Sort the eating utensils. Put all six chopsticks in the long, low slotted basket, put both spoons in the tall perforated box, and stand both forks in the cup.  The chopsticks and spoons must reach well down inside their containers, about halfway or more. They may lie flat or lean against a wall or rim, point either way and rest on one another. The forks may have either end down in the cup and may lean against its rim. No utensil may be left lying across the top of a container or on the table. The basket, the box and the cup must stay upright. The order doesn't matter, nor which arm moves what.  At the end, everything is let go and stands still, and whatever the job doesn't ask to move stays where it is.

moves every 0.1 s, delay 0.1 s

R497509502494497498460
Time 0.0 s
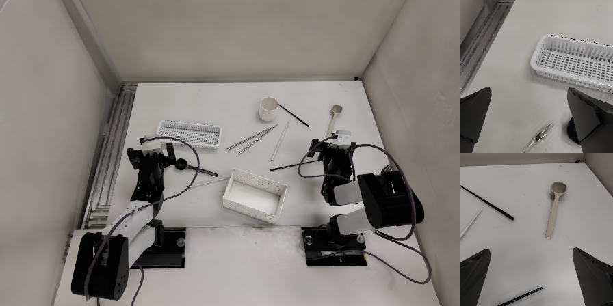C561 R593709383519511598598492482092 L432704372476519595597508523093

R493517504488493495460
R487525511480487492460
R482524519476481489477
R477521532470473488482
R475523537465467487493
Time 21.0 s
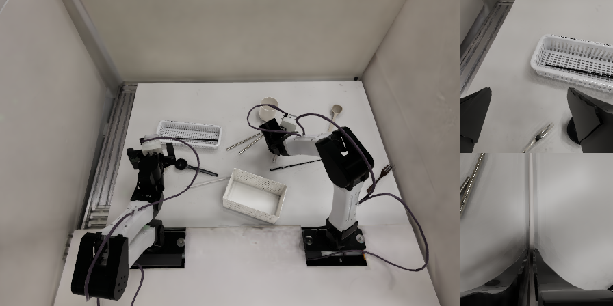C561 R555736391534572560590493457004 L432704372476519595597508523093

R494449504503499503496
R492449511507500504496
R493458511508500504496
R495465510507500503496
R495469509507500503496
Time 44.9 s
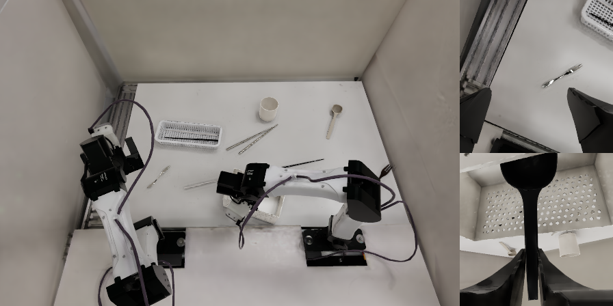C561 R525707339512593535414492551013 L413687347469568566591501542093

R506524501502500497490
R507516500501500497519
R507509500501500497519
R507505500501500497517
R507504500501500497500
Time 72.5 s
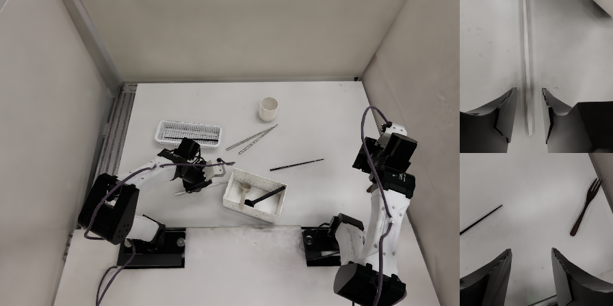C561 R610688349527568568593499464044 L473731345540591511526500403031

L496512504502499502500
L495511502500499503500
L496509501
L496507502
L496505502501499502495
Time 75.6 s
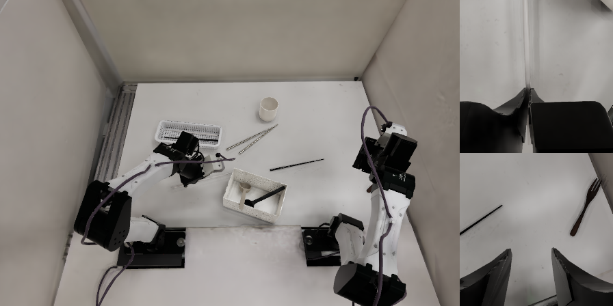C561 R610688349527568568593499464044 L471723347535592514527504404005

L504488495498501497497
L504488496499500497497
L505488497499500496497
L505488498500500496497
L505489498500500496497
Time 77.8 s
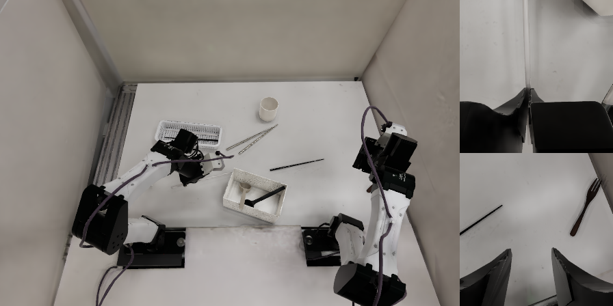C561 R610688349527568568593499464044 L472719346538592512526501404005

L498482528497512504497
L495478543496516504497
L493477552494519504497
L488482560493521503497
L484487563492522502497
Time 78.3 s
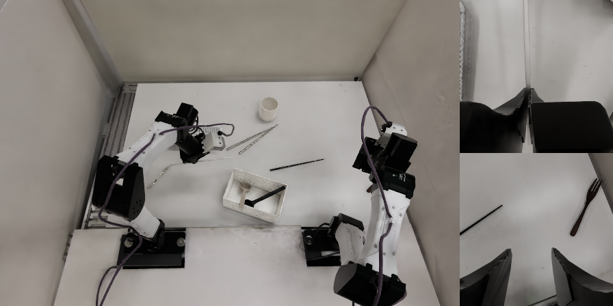C561 R610688349527568568593499464044 L471712365535594505516499401005

L477499560491522500497
L472507558491522499497
L469519550492519497497
L469527543493516497497
L477534531497511497497
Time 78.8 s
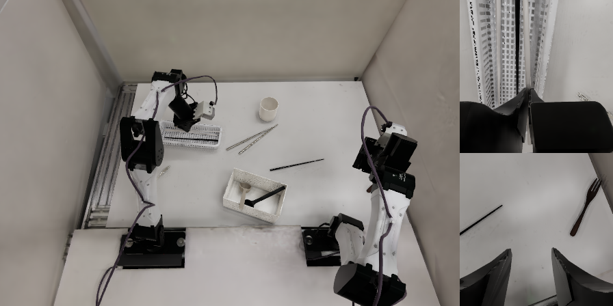C561 R610688349527568568593499464044 L461714398535593496499496400005

L485537525500507498497
L495537507499505498497
L501534502500504498497
L503528495499504499497
L502526488496503499497
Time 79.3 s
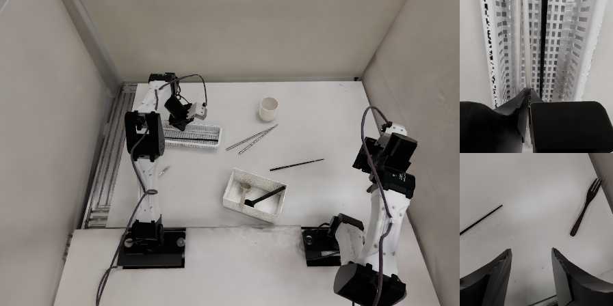C561 R610688349527568568593499464044 L455727405536593492494494400005

L502518490497503499518
L502513491497503499518
L502509492498503499516
L502508492497503499500
L502508491497502499500
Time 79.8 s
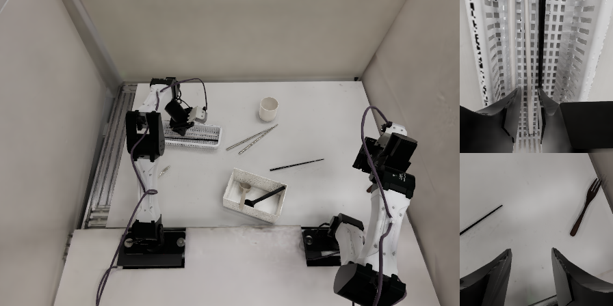C561 R610688349527568568593499464044 L455731405537593492494494400022

L502507492497502500500
L501506492497502500500
L501503495
L501502496
L501502496
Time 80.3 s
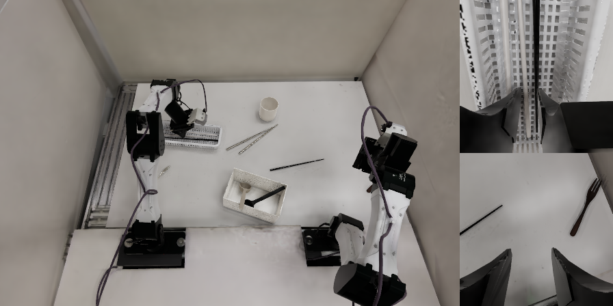C561 R610688349527568568593499464044 L455733403537592490492492401022

L501501497
L501500498
hold
L500493495498500500500
L499485491497500500500
L499468492498499500500
L500452495500498500500
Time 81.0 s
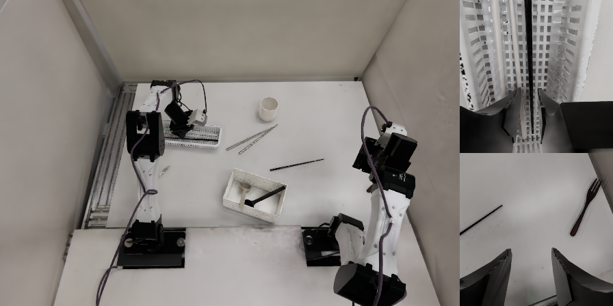C561 R610688349527568568593499464044 L455732400537592485492488401022

L513442503506495502511
L526439508511491503511
L550444500513488504508
L570449494514487504500
L582461488514487504500
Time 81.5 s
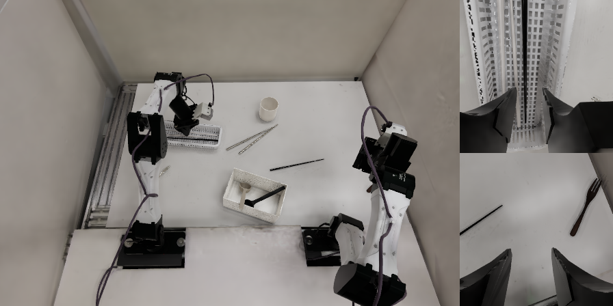C561 R610688349527568568593499464044 L467719398536593491497492400033

L585472486513486503500
L583481488513485501500
L582484489513483500500
L582484491514483497500
L585482492514483494500
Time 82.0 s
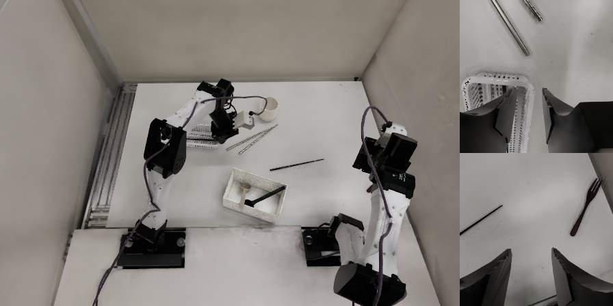C561 R610688349527568568593499464044 L502717386532595498503496400033

L586484491513483492500
L587486491512483490500
L590490493510483489500
L594493494508484487500
L589496495507485487500
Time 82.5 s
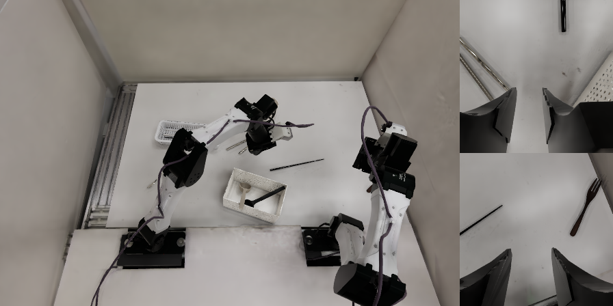C561 R610688349527568568593499464044 L532717375537593505511501401033

L584497494505487487500
L570497498505489489500
L561496502505490489500
L544496507505492492500
L533495511506494493500
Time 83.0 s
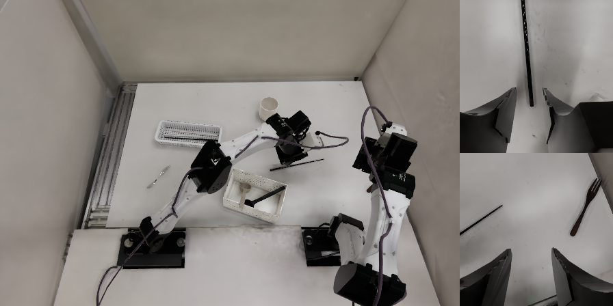C561 R610688349527568568593499464044 L560724367545589506518498402033

L521490513506495494500
L512487512506495496500
L509484512506495496500
L510483512507495495500
L509484512507496496500
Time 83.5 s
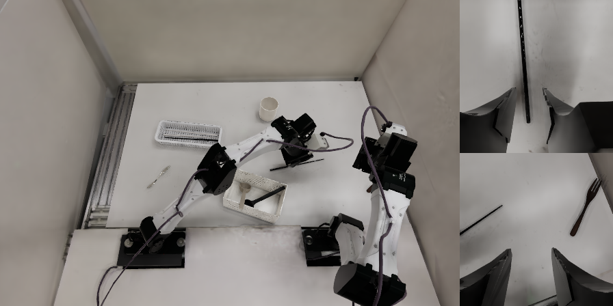C561 R610688349527568568593499464044 L563726368546589507519498402033

L509485511506496496500
L509485510506497495500
L509487508505498496500
L506492505503499497500
L504493502
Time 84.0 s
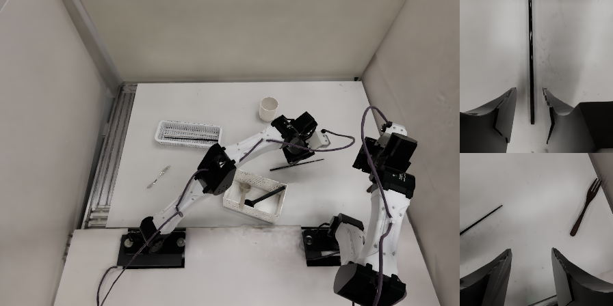C561 R610688349527568568593499464044 L564724370547588512522502403033

L503495501
L502496501
L501496500
L501496500
L500497500
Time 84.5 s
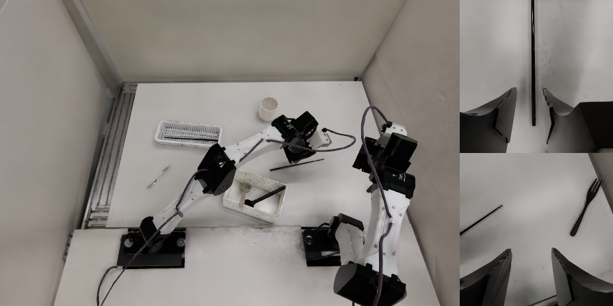C561 R610688349527568568593499464044 L565723371548587514523503403033

L500498500
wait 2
L503502501501500498500
L507505504502500495500
L504520502502500496500
L498532498
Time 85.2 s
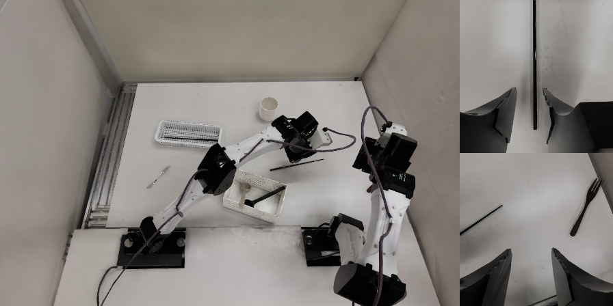C561 R610688349527568568593499464044 L566724371549586515523503403033

L496528496500500499500
L498518498501500498500
L504505501502500496500
L502505500501500497500
L500507498
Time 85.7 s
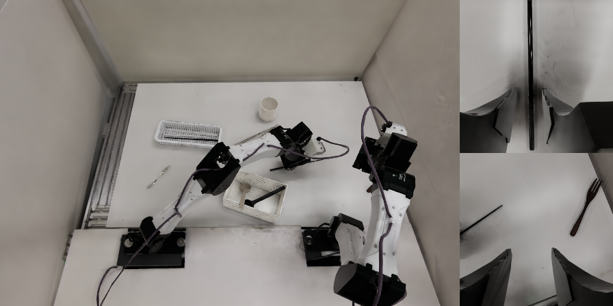C561 R610688349527568568593499464044 L565736370549586514523503403033

L496510496499500501500
L495512495
L494513495
L494514495498500502496
L494514495
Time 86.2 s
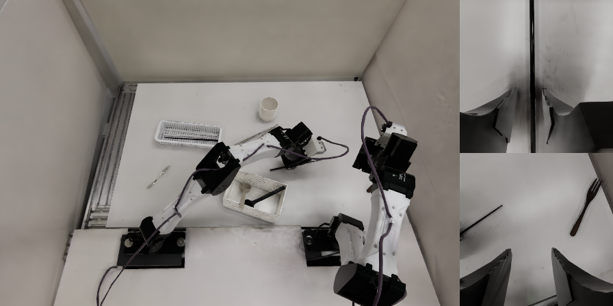C561 R610688349527568568593499464044 L565736371550585515523504403032

L493514495498500502490
L492514494498500503493
L491515494498500503488
L491515495498500504493
L491515496498500504489
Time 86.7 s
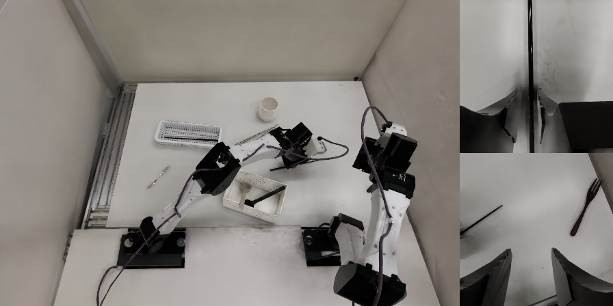C561 R610688349527568568593499464044 L566736370552584515522503403016

L490514498498500505493
L490514498498500505486
L491514498499500505491
L491514498499500505500
L491514499499500505500
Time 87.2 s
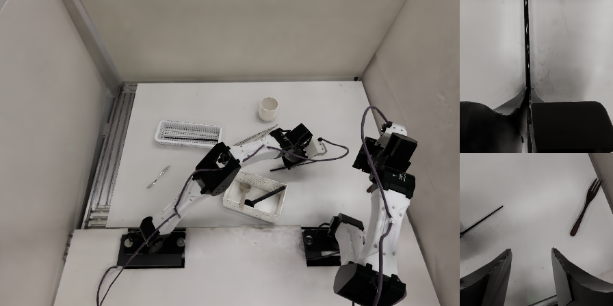C561 R610688349527568568593499464044 L567736369552584514522502402005

L491514498499500505500
L491514498499500505496
L491514498499500505496
L492513498499500504496
L491513498499500504496
L491513498499500505496
L491513498498500505497
L492513498498500505496
L491513498498500505496
L492513498498500505496
L492513498499500505496
L493512499499500504496
L493512499499500504497
L493512499499500504496
L493512499499500504497
L493512499499500504496
L493512499499500504496
L493512499499500504496
L493512499499500504497
L493512499499500504497
L490506497498500505497
L488499496497500507497
L487488495497500507497
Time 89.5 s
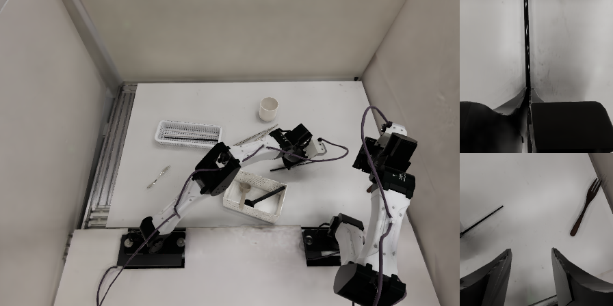C561 R610688349527568568593499464044 L566736369553584514522503402005

L488477495497500507497
L494466497498500503497
L501455501
L510451505502500494496
L517449509504500490496
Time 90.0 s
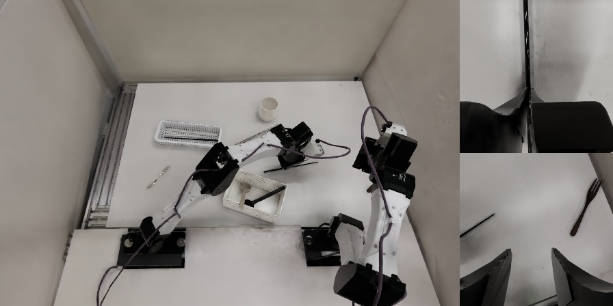C561 R610688349527568568593499464044 L560732366541591510522501402005

L518458509504500490496
L517465508504500490496
L516470508504500490496
L516473508504500490496
L516473508504500490496
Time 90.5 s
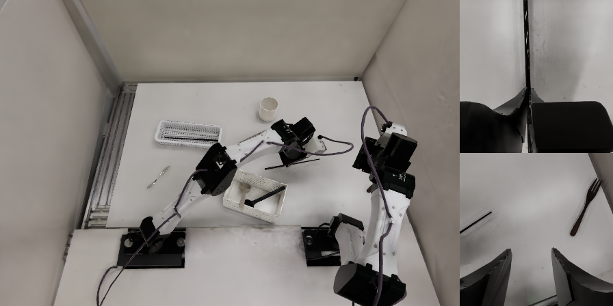C561 R610688349527568568593499464044 L560728367541591510522501402005

L516473508504500490496
L516473508504500490496
L516474508504500491496
L514476506503500492496
L510481504502500493496
L504490500500500496496
L500495498
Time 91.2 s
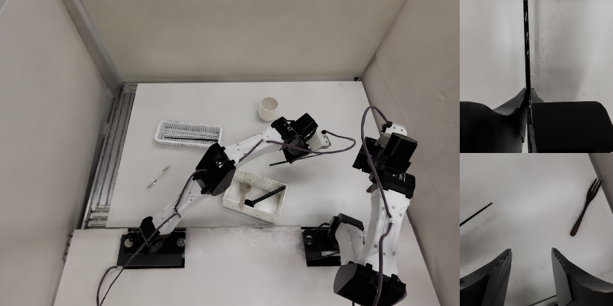C561 R610688349527568568593499464044 L564723369548587514522504403005

L498496497
L497499497
L496501498
L497503498
L498504499
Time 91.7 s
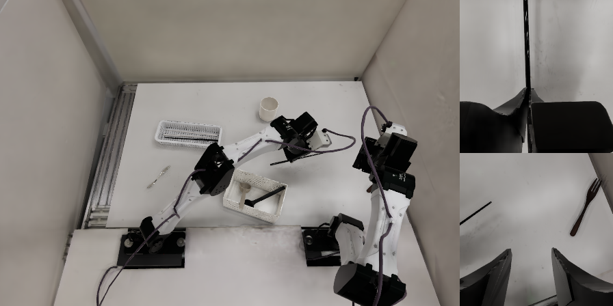C561 R610688349527568568593499464044 L564721369549586513522502402005

L499502500
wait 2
L494496500500502502496
L488492500500504504496
L473485505501507506496
L461478511502510506496
L441474518503513506496
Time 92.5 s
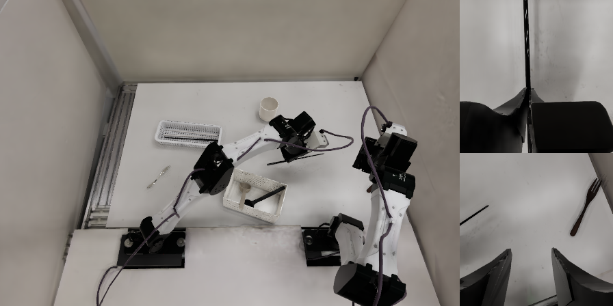C561 R610688349527568568593499464044 L559720370546588511519502402005

L425478521502515508496
L414488521500516509496
L412496521498516509496
L411502517495517508496
L412503514494518507496
